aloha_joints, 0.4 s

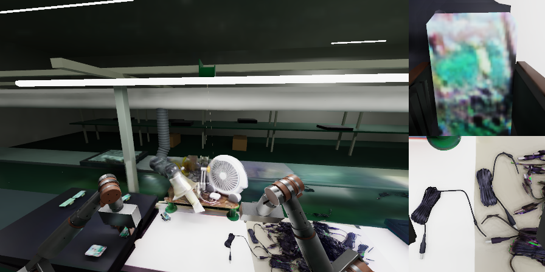R joints -49 86 74 -114 -1 125 31, 634 -214 183, 53 -6 -85, -11 -99 0, 72. L joints -125 -74 116 -112 -30 124 -44, 629 356 123, 18 -2 -98, -10 -99 0, 38. Torso joints 433. Base. Camera 132 2 692, 97 1 -25, 1 -100 0
[-2.174, -1.292, 2.033, -1.954, -0.520, 2.162, -0.767, 0.53, -0.857, 1.496, 1.294, -1.995, -0.025, 2.176, 0.536, 1.00, 0.433, 0.000, 0.000, 0.000]

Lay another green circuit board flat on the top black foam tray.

[-2.174, -1.293, 2.033, -1.954, -0.520, 2.162, -0.767, 0.69, -0.857, 1.496, 1.294, -1.995, -0.025, 2.176, 0.536, 1.00, 0.433, 0.000, 0.000, 0.000]
